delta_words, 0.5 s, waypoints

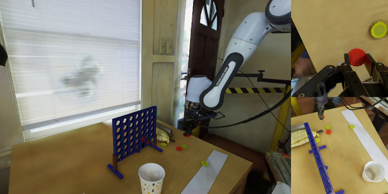R 252 423 800, -6 99 10, -91 -1 -42, 31. Camera 479, 0 25 97, 100 -1 0

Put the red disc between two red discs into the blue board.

R left 117 up 131 near 107 tipaway 32 ccw 5 tipleft 16 close 31
